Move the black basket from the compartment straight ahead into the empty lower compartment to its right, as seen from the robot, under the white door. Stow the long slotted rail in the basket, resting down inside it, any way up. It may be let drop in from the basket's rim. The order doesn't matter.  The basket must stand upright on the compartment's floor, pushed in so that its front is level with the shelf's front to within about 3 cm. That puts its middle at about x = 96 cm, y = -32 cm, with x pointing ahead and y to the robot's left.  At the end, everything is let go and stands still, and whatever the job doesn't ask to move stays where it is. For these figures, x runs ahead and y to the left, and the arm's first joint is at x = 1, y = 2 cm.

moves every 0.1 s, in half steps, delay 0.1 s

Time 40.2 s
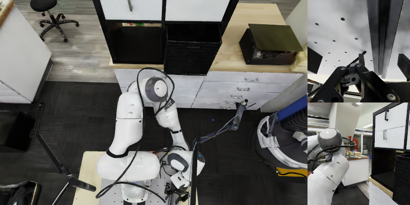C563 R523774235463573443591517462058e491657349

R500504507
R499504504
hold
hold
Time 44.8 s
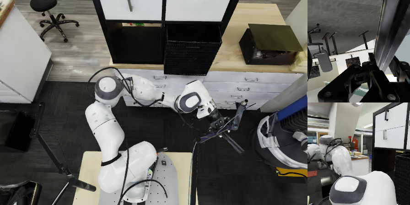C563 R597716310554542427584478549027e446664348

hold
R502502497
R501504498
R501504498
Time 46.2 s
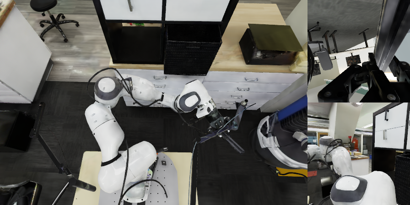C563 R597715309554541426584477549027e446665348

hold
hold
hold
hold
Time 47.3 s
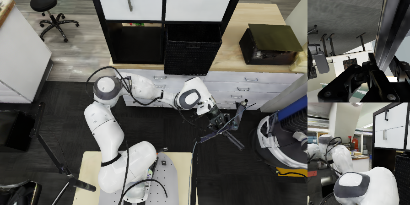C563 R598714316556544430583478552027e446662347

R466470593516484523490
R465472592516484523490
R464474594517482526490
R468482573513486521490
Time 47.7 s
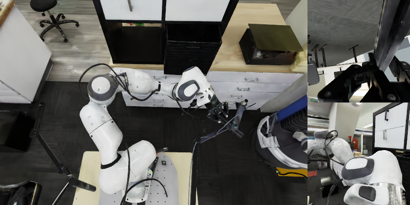C563 R595708331559555440578481559027e444651343

R467482571513486521490
R466480576513484521490
R463474588513482523490
R464480575511486519490
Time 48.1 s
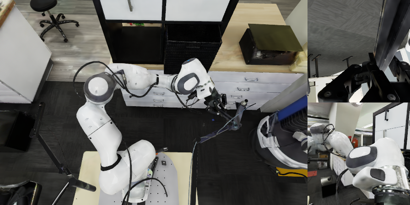C563 R594705340559562448575483564027e443644340

R464476579513484521490
R463474581513482521490
R461470590513480523490
R462476575511484519490
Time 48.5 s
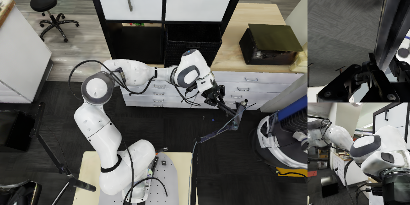C563 R592700351558569457571484569027e444637336

R456464594515478524490
R451450612518472527490
R446430630522466529490
R441418641522462532490
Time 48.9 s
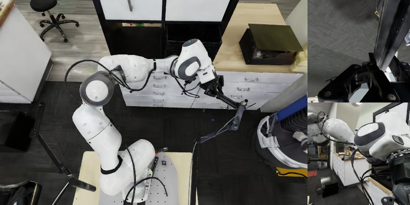C563 R590693363557576467564484575027e446630332

R439412642524462533490
R437410641525460531490
R434408639526458529490
R428406640526456529490
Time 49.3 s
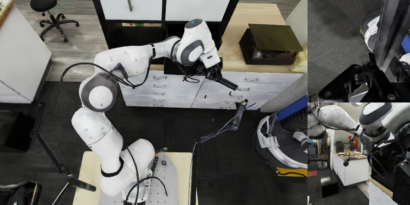C563 R586676383552585488551481584027e453619323

R421406640526456529490
R418404640525454527490
R426438610519464522490
R423440612519462522490
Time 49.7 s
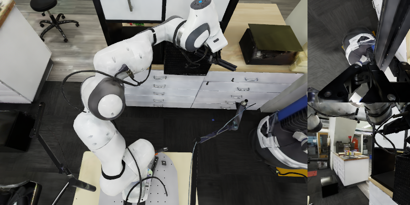C563 R581659399545589508537474589027e460612317

R420438620520460521490
R415442626521458519490
R414448625519460518490
R414460618518462517490
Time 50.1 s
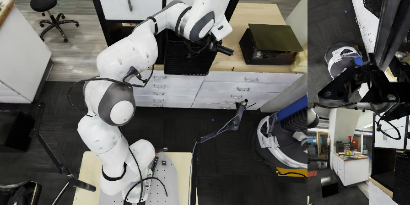C563 R576648411538589524524465591027e466608313

R423480593512470515490
R425500597510472514490
R424516606511472512490
R423526612509472511490
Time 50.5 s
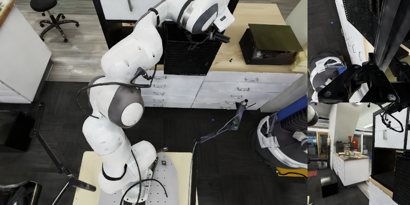C563 R572643422530588536515458590027e471608312

R429546614508474510490
R436564616506476509490
R449570601503482507490
R459586598501486503490
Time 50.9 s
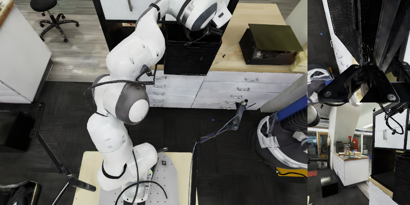C563 R567644432523587544509454588027e474609315

R463600598499490502490
R463590584497492501490
R466598583497492501490
R466598583497492501490
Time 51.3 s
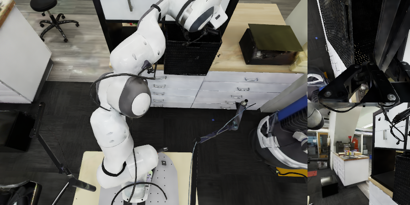C563 R567651440521587546507452588027e475613321

R466592576496492502490
R468590573496494502490
R468586570496494502490
R465584566498494503490
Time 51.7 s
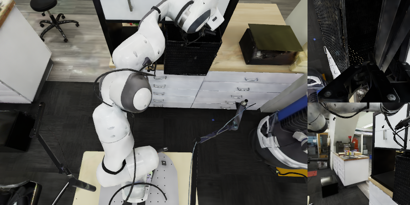C563 R566657445520587546506452588027e475616325

R466582561498494503490
R465576556496494502490
R465572551496494502490
R465570551496494502490
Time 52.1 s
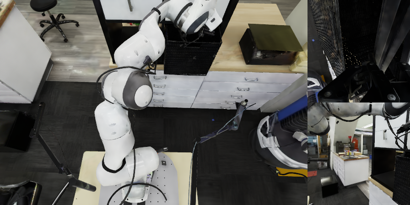C563 R566661449520587546506452588027e476619328

R464572550498494503490
R465572549498494503490
R465574549498494503490
R465568544498494503490
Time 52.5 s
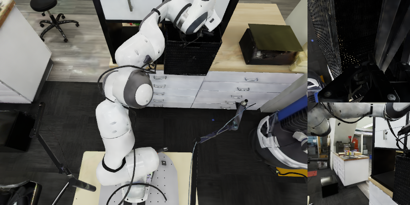C563 R566663451520586546506452587027e476620329

R466564540496494502490
R466560537496494502490
R464560536498494503490
R464560536498494503490
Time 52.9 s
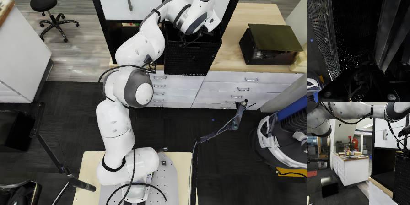C563 R566663452520586546506452587027e476621331

R465560534498494503490
R471554529496496502490
R482538519
R493516510
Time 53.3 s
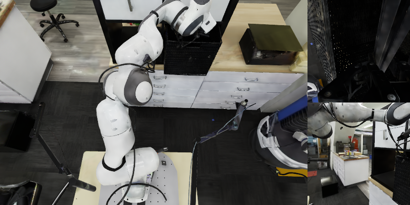C563 R562671456518587546504453588027e476623332

R498498503
R499488497
R502488494
R500492493
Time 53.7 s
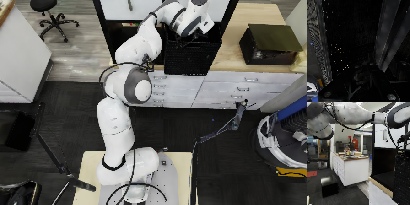C563 R562672457519587546504453588027e475625334

R497496493
R494498494
R494500494
R493502496
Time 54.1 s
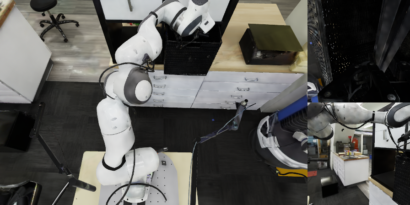C563 R563671457519587546504452588027e476625334

R493504496
R493504496
R493504496
R495504497499500502524
R495504497499500502524
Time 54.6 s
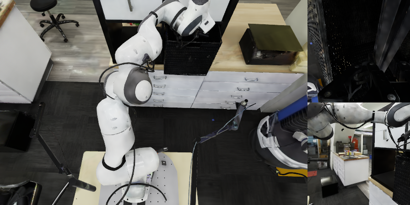C563 R562671457518587546504453588027e476624333

R497502498499500502524
R497504498499500502514
R497504498499500502505
R498506499
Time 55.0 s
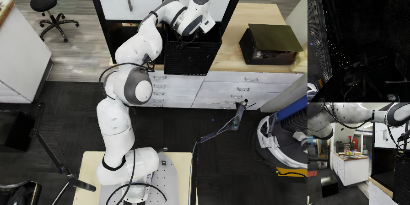C563 R562670456518587546504453588051e476624333

R498506499
hold
hold
hold
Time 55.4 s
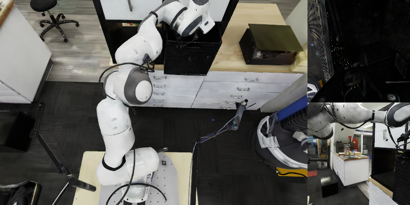C563 R562671456517587546504453588051e476624333

hold
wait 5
R501484488504496505460
R498472474506494509460
R493456450513488516460
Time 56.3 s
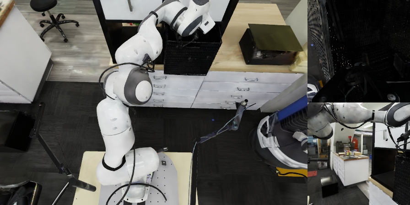C563 R562670455517587546505452588036e476622331

R487448426519484522464
R480460407524484521474
R475476397527486518485
R473492407525490512495
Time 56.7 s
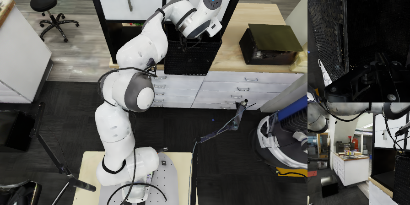C563 R562663444507584554504446584000e477614321

R472526419527494506500
R476550428529496503500
R483554443526498501500
R490566457524498500500
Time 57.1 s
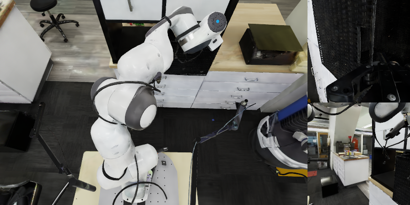C563 R559668434503577564504436577001e477605307

R498570470526500498500
R506574480525500495500
R514580490521502495500
R524584497517504492500
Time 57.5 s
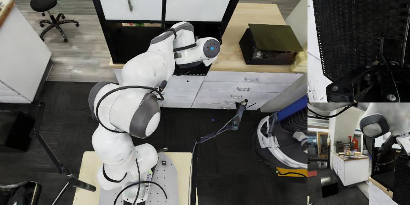C563 R554681431499569572504428569001e478603303

R534578503513506492500
R540582515507508490500
R543586529505508489500
R543564526502506489500
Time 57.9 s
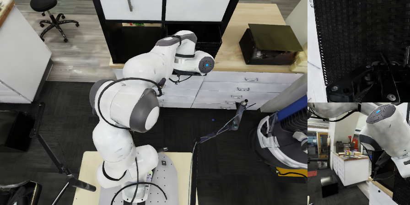C563 R553691431498565576505424565001e478605307

R545548537499506490500
R546530550499504490500
R543516565501504491500
R544512575502504494500
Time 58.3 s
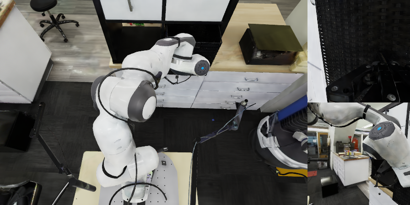C563 R554699436501565576504424565001e476610316

R542508588502504494500
R541506600
R539506608
R537506607
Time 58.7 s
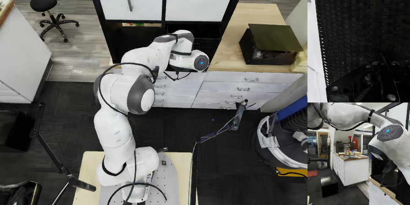C563 R555699444501565576502424565000e475614322

R535506591
R536506582
R536508572
R536506565
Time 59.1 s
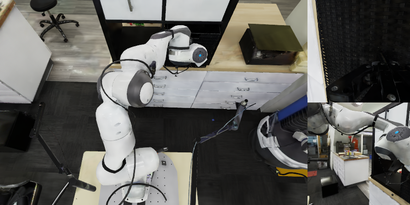C563 R555700455502565576502424565000e475621330

R533504558
R531504550
R529504546
R529504543
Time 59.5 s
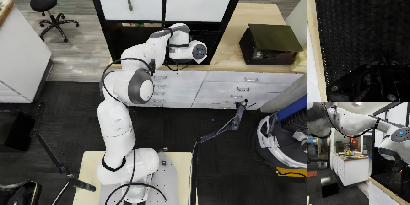C563 R556700460502565576502424565000e475624333

R529504543
R527506542
R527506539
R525506534
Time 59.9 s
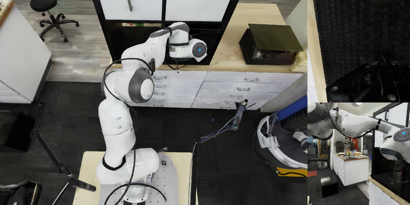C563 R556699462503565576503424564000e475626335

R524506528
R525506524
R524506521
R521504519
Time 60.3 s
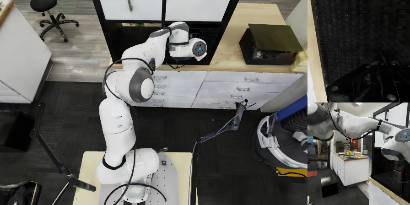C563 R557700464503565576503424564000e476628336

R516502516
R508498513
R505494511
R503494507
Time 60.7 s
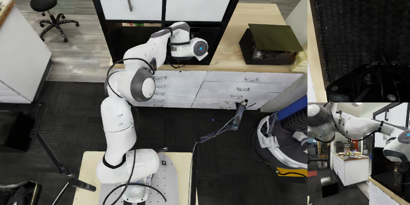C563 R559701466504565576503424565000e477630338

R501494503
R499496502
R500496500
R498496499
